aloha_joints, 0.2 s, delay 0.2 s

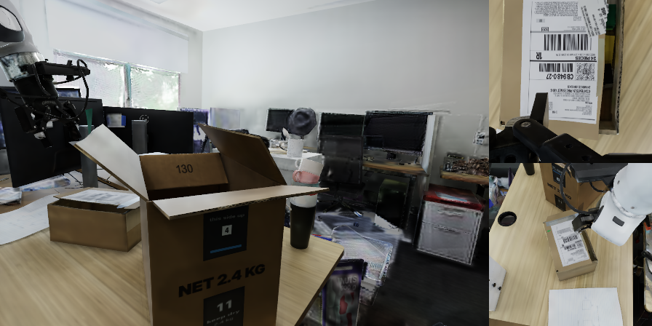R joints 18 -24 14 -147 -20 129 -73, 401 170 275, 26 -26 -93, -87 -48 -11, 87. Camera 136 -593 382, 80 57 -20, 59 -81 5
[0.319, -0.412, 0.236, -2.565, -0.344, 2.250, -1.279, 0.99]

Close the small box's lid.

[0.318, -0.396, 0.238, -2.550, -0.319, 2.225, -1.313, 1.00]
